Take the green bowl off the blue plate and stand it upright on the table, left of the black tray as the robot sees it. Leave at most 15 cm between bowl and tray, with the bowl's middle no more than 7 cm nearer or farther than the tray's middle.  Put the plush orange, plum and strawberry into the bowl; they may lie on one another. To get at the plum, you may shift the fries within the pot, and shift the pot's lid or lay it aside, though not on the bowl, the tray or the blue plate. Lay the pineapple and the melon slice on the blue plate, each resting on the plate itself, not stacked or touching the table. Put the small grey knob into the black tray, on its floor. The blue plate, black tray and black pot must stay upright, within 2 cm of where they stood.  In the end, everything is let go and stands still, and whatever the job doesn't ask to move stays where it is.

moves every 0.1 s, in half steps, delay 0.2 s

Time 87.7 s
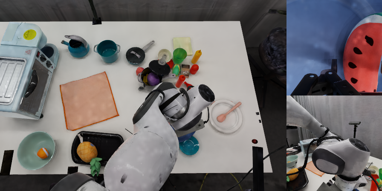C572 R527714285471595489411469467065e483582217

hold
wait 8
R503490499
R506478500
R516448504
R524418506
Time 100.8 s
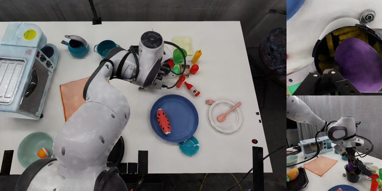C572 R506695340501599511405498530059e466589227

R448416407493504497490
R454432413494506500490
R471454429494506500490
R485472444494506498490
R494484456493506497490
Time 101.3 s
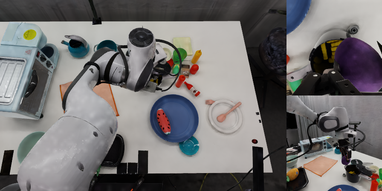C572 R499682332501599511404498528059e463578217

R497488466493506495490
R496488472495506496490
R496488474495506496490
R494486478496506498490
R496488483
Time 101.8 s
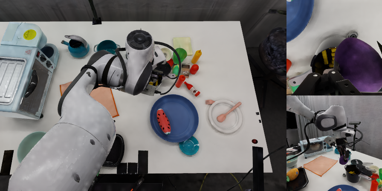C572 R498681328501600510404498529059e462575214

R498492490
R502496496
hold
R501504503
R501504503
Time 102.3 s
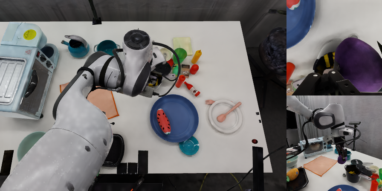C572 R497679325502600508405499531058e462574212

R500504504
R500502504
R500502504
R500502504
R500502504
R500502504
R500502504
R500502504
R500502504
R500502504
R500502504
R500500504
R502500505
R502500505
R500500504
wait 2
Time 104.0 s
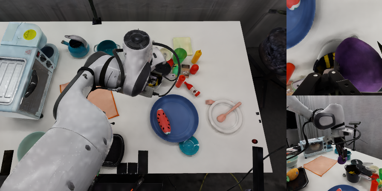C572 R497679326502600508405499531058e462574212

R490500494500496500490
R479500487
R455500473498488499490
R434500455498484499490
R432498450498484499490
R423492440500482500490
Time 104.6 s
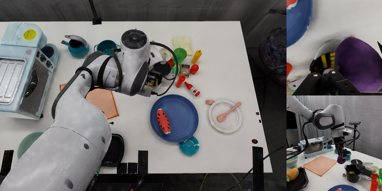C572 R494680326502600507404500529058e461574212

R421490434500482500490
R417490428502480501490
R431490436502484501490
R430492434502484501490
R426492432502484501490
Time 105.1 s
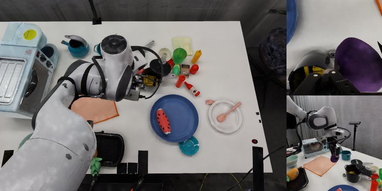C572 R481680319502600505402501518058e458570207

R419494429502484501490
R431494436502486501490
R429494436502488501490
R430494434502488501490
R423496431502486501490
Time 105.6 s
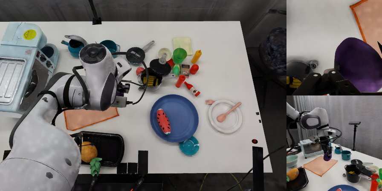C572 R467680311501600504400501508058e457566200

R434496440503490499490
R430494438503490499490
R429494436502488501490
R423496431502488501490
R437496439504490502490
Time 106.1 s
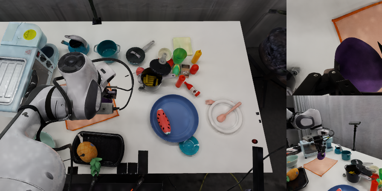C572 R454680303501600502400501499058e456563194

R435496438504490502490
R433496437504490502490
R426496432502488501490
R438496441503490499490
R434496440503490499490
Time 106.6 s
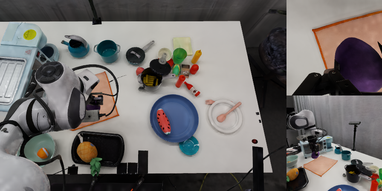C572 R441680295500600501400500491058e455561188

R432496439503490499490
R426498434502490501490
R440498442502492501490
R440498440502492501490
R439498440502492501490
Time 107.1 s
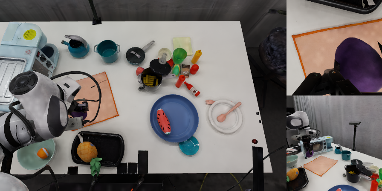C572 R427680287500600500401500484058e454559184

R432498435502492501490
R443498444504494502490
R440496442504494502490
R438496441504492502490
R431498436502492501490
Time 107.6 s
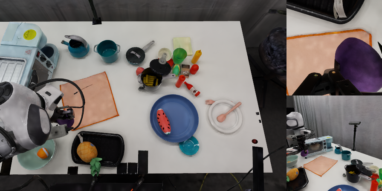C572 R413680279500600500403500478058e452559181

R443498444502494501490
R442500443502494501490
R440500442502494501490
R433498437502494501490
R445498444
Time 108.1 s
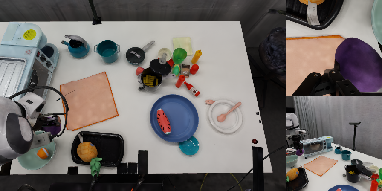C572 R400680271500600499404500472057e451558179

R442498443502496501490
R440498442502496501490
R436498441500496500490
R430510440500496500490
R429524442500496500490
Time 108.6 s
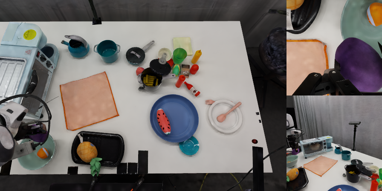C572 R387680263500600499406500467057e449558178

R451524458
R470550474
R485570489
R495580496
R500582496
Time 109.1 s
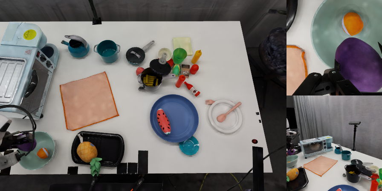C572 R377683255500600499407500464057e446559178

R502576494
R504564495
R505548493
R507538494
R507532494
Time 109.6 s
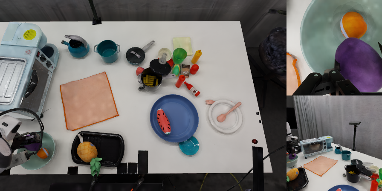C572 R375697255500600498407499464057e441562185

R507528494
R507526494
R508526492
R508520492
R509522493
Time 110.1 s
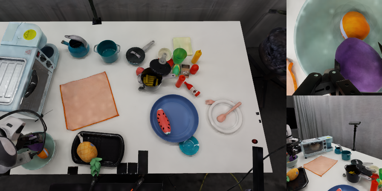C572 R375701255500600498407499464057e438563188

R509522493
R509518493
R509514495
R509510495
R509508495
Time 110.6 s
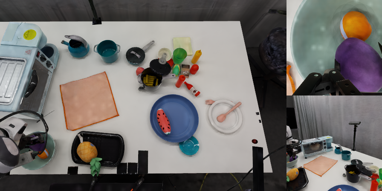C572 R375704255500600498407499464057e437564189

R509506495
R509506495504502500519
R509506495502502501519
R507504494502500501519
R506500496500500500512
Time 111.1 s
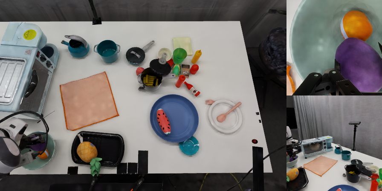C572 R375705255500600499406500465060e437564189

R503496497
R501494498
R498494499
R498494499
R500494500
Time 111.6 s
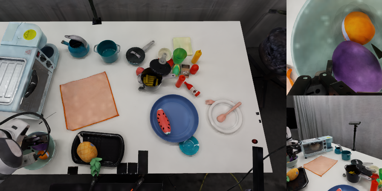C572 R376706254500600499406500465076e437564189

R500494500
R501496498
hold
hold
R503502497
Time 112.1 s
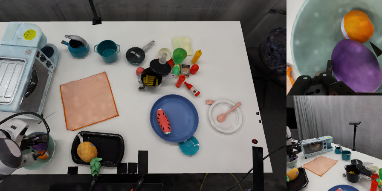C572 R376705255500600500406500465076e438564189

R503502497
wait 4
R500488500
R500478500
R500446500
R502418501
R522398499502498501513
R543392496501496503513
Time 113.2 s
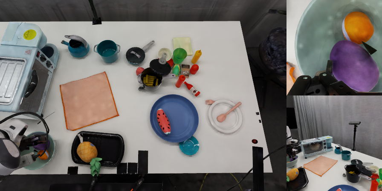C572 R377702254501600499406500465076e439563187

R568418492499488502511
R590450486498482504500
R600476483498478504500
R604494481498476504500
R603498482498472504500
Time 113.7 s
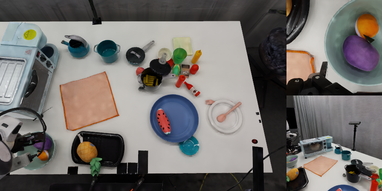C572 R386687254502600500408502461089e449558176

R600500483500470504500
R570498488500478504500
R568498492502478505500
R572498493502476505500
R585498494504472506500
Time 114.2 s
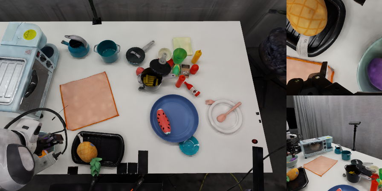C572 R404687250502600498414501448089e457556168

R570498499504478506500
R572506500507480505500
R571514502507482505500
R572520504507484503500
R564518507507486503500
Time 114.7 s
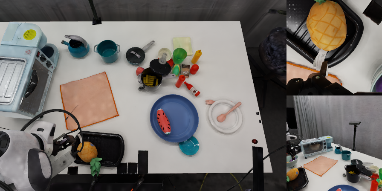C572 R417688247501600497421499439089e462556162

R553522509508490501500
R540522513508492501500
R533524514506494500500
R529522514506494500500
R527520518507494499500
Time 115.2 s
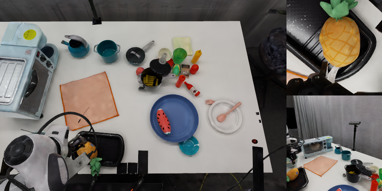C572 R427692246500600497424498436089e464556160

R525520519507494499500
R522520520507494499500
R521522522506494500500
R521524522506496500500
R519520523505496498500
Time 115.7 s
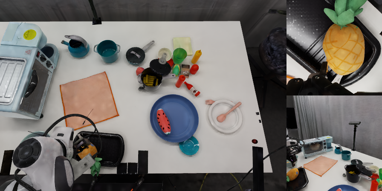C572 R430694245500600497424498435089e464556160

R514516523505496498500
R510510524505494498500
R510508524507496499500
R510508524507496499500
R508508523507496499500
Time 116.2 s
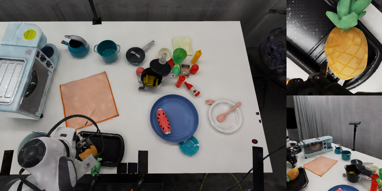C572 R431696244500600497424498435089e464556161

R507508518
R504506512
R501502507
hold
R497498503
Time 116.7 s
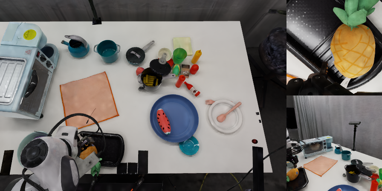C572 R432697247500600500425500434089e463556163

R497496503
R499496502
hold
hold
hold
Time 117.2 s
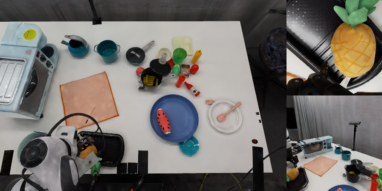C572 R432697247500600500425500433089e463556163

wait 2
R503508497497490501500
R506518496497478501500
R507534494497472501500
R509548495499470502500
R505558493499480502500
R501564492499488502500
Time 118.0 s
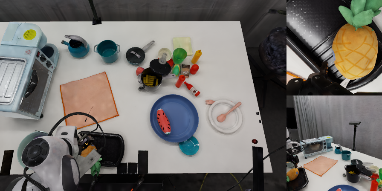C572 R433699247500600500432500427089e462556165

R497564492
R493562495
R493550495
R493540497
R493526497
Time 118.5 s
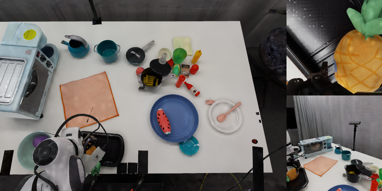C572 R435708247501600499438500422089e458557174

R492514499
R492508499
R491504501
R491502501501502503460
R491502501501502503460
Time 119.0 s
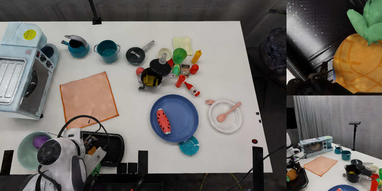C572 R435712246501600499438500422089e456558178

R494502500501502503460
R496504498501502503460
R499504497500500500460
R499504497500500500460
R499504497500500500460
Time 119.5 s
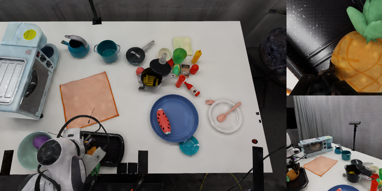C572 R434712247500600499437500422070e456558178

R500504496
R500504496
R502502496
R502502496
R502494496
R502484496
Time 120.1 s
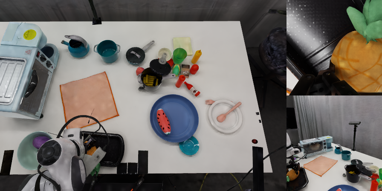C572 R434712247500600500437500422070e456558177

R502456496
R502428496
R502394496
R503366499
R504372500
R509390499
R515424495
R519452497500502494490
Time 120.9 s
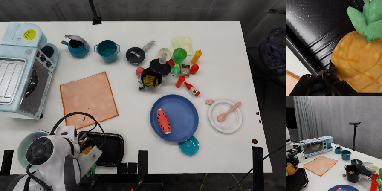C572 R432699247498600499438497422070e462556166

R520470498501502492490
R520480498501502492490
R520482498501502492490
R520482498501504492490
R518482499500504494490
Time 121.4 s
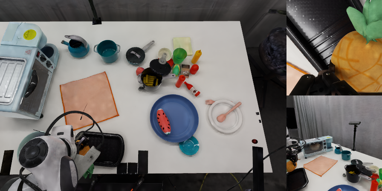C572 R431693247497600499438497421070e466556160

R511482500
R504488500
R500494500
hold
hold
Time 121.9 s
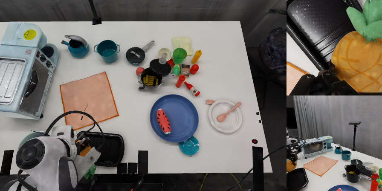C572 R434691246500600500437500422070e466556157

R500504500
R500504500
R500504500
R500504500
R500504500
R500504500
R500504500
R499504502
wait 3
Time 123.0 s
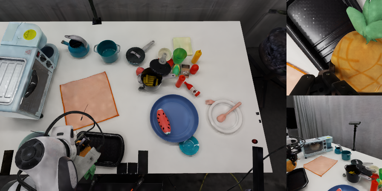C572 R434691246500600499437500422069e466556156

R498498504
R498498504
R510498508
R520498515502502501490
R547498526502506501490
R571498536502510501490
R571498536500508500490
R579498540500508500490
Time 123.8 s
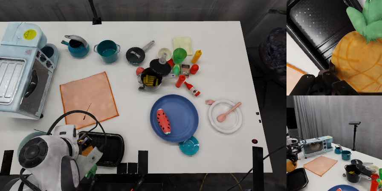C572 R436691247500600499436499424069e467556157

R581500540500508500490
R588500543500508500490
R573500537
R575500538501506498490
R579500540499506497490
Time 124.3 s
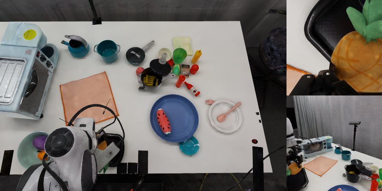C572 R451690254499600500429499430069e467556159

R586500543499506497490
R573502537
R578502537498504499490
R580502538498506499490
R586500543498508499490
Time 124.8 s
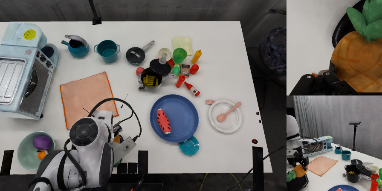C572 R465690261500600500424500435069e467556164

R570500536
R571500536497504501490
R571500536498506504490
R578500541498508504490
R566500534498506504490
